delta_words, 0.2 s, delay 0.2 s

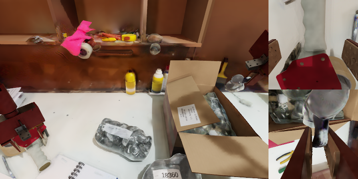R 402 207 388, 3 94 34, 8 -34 94, 11. L -402 438 311, 0 100 0, -65 0 -76, 68. Base. Camera 535, 0 54 84, 100 -1 0

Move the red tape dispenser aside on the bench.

R left 4 down 32 away 14 tipaway 1 ccw 1 close 11 L right 1 down 28 near 4 cw 1 close 1 B500500500
